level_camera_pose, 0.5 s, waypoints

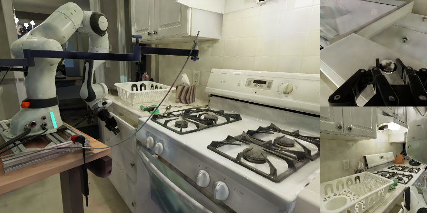R -271 459 1132, 62 73 -28, -44 62 65, 32. Camera 323, 0 25 97, 100 -1 0
R432615533562573472456562565032

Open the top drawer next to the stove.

R404614514553577463455562565000
